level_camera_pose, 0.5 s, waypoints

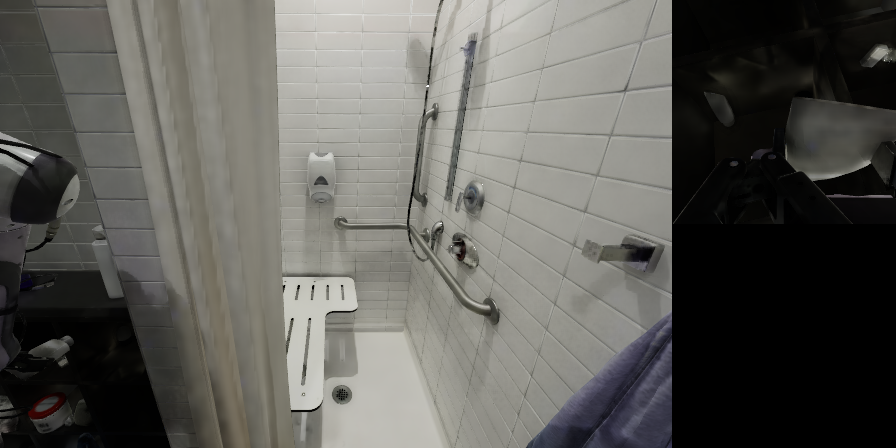R -783 585 548, -6 74 67, -97 -19 12, 63. Camera 948, 0 34 94, 100 -1 0
R304646387494574567403481512063

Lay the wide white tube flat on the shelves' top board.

R299607393505572569405483525023
